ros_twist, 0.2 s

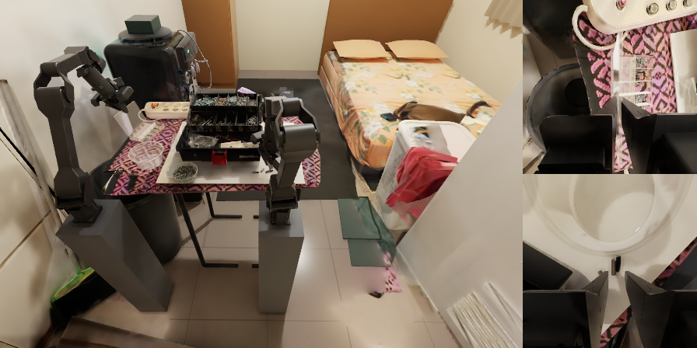R 190 -274 29, 5 5 -100, -84 -53 -7, 18. L 450 331 92, 13 -32 -94, -23 -93 28, 1. Camera -462 -249 628, 71 0 -70, 1 -100 0

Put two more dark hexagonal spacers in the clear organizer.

right_twist: {linear: {x: 0.002, y: -0.001, z: -0.016}, angular: {x: 0.01, y: 0.00, z: 0.02}}
right_gripper: {position: 0.018}
left_twist: {linear: {x: 0.000, y: 0.000, z: 0.000}, angular: {x: 0.00, y: 0.00, z: 0.00}}
left_gripper: {position: 0.000}
